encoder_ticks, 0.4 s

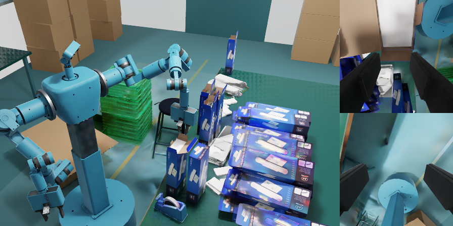R joints 133 -108 91 115 -27 -142 -153, 381 -410 238, 23 0 -97, -63 -76 -15, 72. L joints -37 67 37 -83 -127 77 32, 537 335 423, -1 0 -100, -97 -24 1, 38. Torso joints 259. Base. Head 41 39. Camera 1404 -679 1454, -57 60 -56, 72 69 0
3557,815,3083,3355,1738,433,305,72,1631,2808,2472,1103,604,2922,2411,38,259,0,0,2048,2519,2492

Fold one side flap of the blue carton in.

3557,815,3083,3355,1738,433,305,72,1625,2744,2491,1032,641,2892,2403,37,259,0,0,2049,2518,2493
